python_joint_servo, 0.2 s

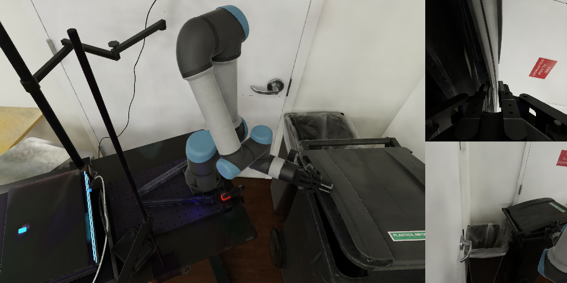R joints -249 -97 154 -61 72 79, 338 -304 207, 62 -78 6, 12 17 98, 12. Camera -208 -623 1014, 25 61 -75, 93 -38 0
arm.servo_j([-4.353, -1.691, 2.685, -1.058, 1.261, 1.382])
arm.gripper.move(0.012)

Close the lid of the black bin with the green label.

arm.servo_j([-4.365, -1.659, 2.674, -1.041, 1.251, 1.406])
